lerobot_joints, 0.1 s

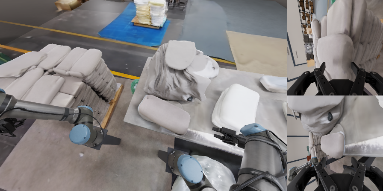R joints -135 -78 -126 -96 136 -38, 230 -498 222, 28 74 -61, -22 -58 -79, 88. L joints 32 -119 -99 -84 36 218, 23 973 128, 85 14 -52, -51 -8 -86, 87. Camera 37 -77 848, 49 13 -86, 25 -97 0
{"right_j1.pos": -135.0, "right_j2.pos": -78.5, "right_j3.pos": -125.6, "right_j4.pos": -96.1, "right_j5.pos": 135.6, "right_j6.pos": -38.0, "right_grip.pos": 100, "left_j1.pos": 31.7, "left_j2.pos": -118.5, "left_j3.pos": -98.5, "left_j4.pos": -84.4, "left_j5.pos": 36.3, "left_j6.pos": 217.6, "left_grip.pos": 100}

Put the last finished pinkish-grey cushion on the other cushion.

{"right_j1.pos": -135.0, "right_j2.pos": -78.5, "right_j3.pos": -125.6, "right_j4.pos": -96.1, "right_j5.pos": 135.6, "right_j6.pos": -38.0, "right_grip.pos": 100, "left_j1.pos": 33.9, "left_j2.pos": -126.6, "left_j3.pos": -92.9, "left_j4.pos": -110.4, "left_j5.pos": 26.3, "left_j6.pos": 242.7, "left_grip.pos": 100}
